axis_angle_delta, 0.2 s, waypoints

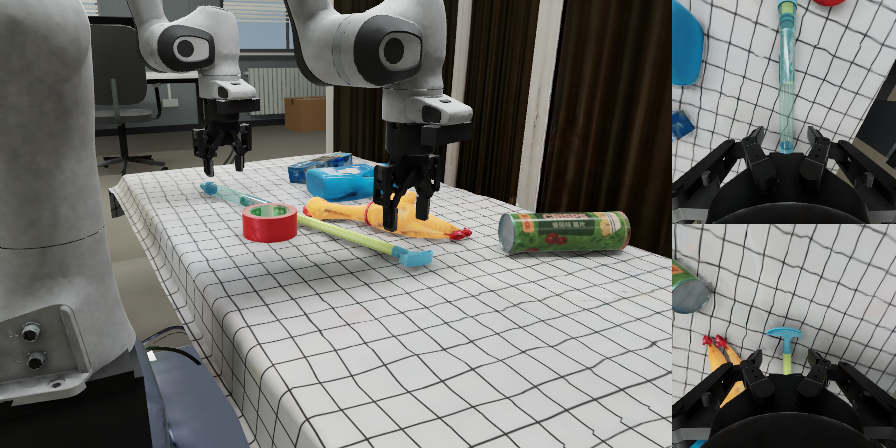R 496 -184 79, 0 0 -100, -96 -29 0, 72. L 341 300 78, 0 1 -100, -95 -30 0, 68. Camera 25 -843 337, 44 84 -32, 89 -46 1

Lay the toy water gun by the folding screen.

right position: -0.5 0.1 5.4; rotation: 0.43 0.63 0.64 0.7; gripper: 8.5
left position: -0.2 -0.1 5.3; rotation: -1.00 0.07 0.00 0.4; gripper: 8.5
